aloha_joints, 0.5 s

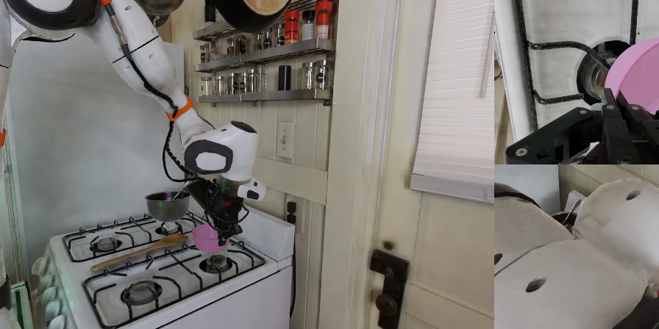R joints -16 14 10 -131 22 142 -22, 527 -14 100, 2 28 -96, 6 96 28, 3. Camera 77 -646 463, 64 75 -18, 76 -64 2
[-0.279, 0.252, 0.167, -2.287, 0.381, 2.478, -0.380, 0.03]

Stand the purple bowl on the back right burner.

[-0.270, 0.275, 0.158, -2.284, 0.371, 2.519, -0.371, 0.00]
